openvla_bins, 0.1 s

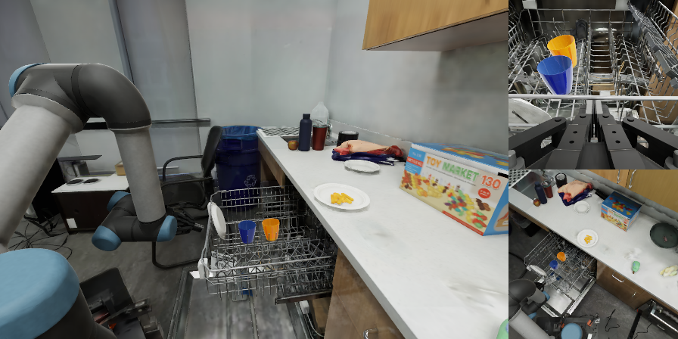R -211 220 781, 88 39 27, 13 36 -93, 1. Camera 1234, -1 -93 -36

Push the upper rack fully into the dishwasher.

131 128 128 128 128 128 1
